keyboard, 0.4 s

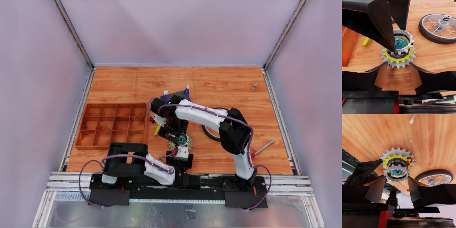R 29 850 375, 0 100 -2, 45 2 89, 69. L 28 904 319, 11 25 96, 99 2 -12, 69. Camera 936, -2 86 51, 100 2 0

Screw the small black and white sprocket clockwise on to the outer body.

R> a1 f10 w1 k1 l1 x40 L> x41
